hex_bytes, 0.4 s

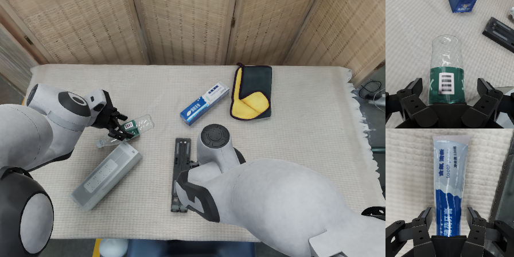R 47 842 199, 0 100 0, -99 0 -12, 53. L -255 804 350, 56 82 7, 42 -21 -88, 85. Camera 864, -1 92 39, 100 1 0

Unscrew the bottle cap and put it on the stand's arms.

7FD8005CF80080080060E80380289C800800800009
